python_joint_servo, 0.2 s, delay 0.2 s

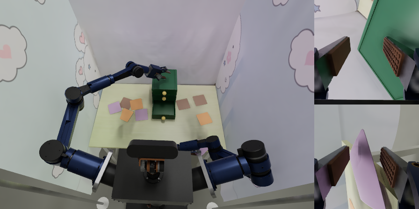R joints 138 -115 50 50 -125 93, 203 -282 4, 2 -89 -46, -1 46 -89, 44. L joints -6 75 -51 -118 33 108, 680 -49 286, 38 -66 -64, -31 56 -76, 46. Camera -187 -29 1282, 52 3 -85, 4 -100 -1
right.servo_j([2.415, -2.016, 0.870, 0.878, -2.185, 1.616])
right.gripper.move(0.044)
left.servo_j([-0.104, 1.306, -0.896, -2.059, 0.570, 1.883])
left.gripper.move(0.046)

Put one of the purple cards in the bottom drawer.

right.servo_j([2.444, -1.977, 0.953, 0.932, -2.218, 1.653])
right.gripper.move(0.026)
left.gripper.move(0.045)
